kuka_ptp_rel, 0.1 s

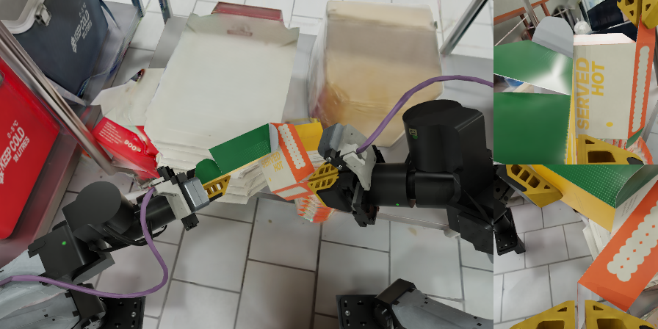R joints 34 65 96 -72 -30 -19, 162 -119 399, 26 78 -57, 93 -35 -7, 1. L joints -57 56 49 5 5 21, 187 22 369, 47 -88 -2, -83 -44 -35, 2. Camera -34 -18 875, 43 0 -90, -1 -100 0

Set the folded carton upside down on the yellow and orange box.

R: PTP_REL {A1 -0.75, A2 0.48, A3 0.42, A4 -0.78, A5 -1.66, A6 2.19}
R: GRIP(0.0)
L: PTP_REL {A1 -0.11, A2 -0.07, A3 -0.11, A4 0.11, A5 -0.01, A6 -0.63}
L: GRIP(0.0)
